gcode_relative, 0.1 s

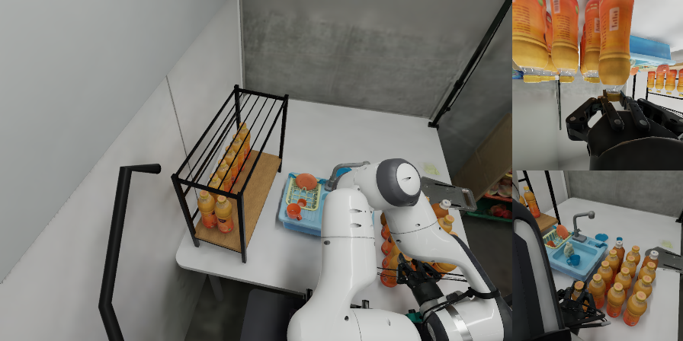R 327 -267 233, 95 18 -24, -19 98 -2, 32. Camera -149 173 1152, 65 9 -76, 13 -99 0

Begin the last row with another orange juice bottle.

G91 G1 X-0.4 Y-1.6 Z-4.2 A0.1 B0.0 C-0.2 S0.0
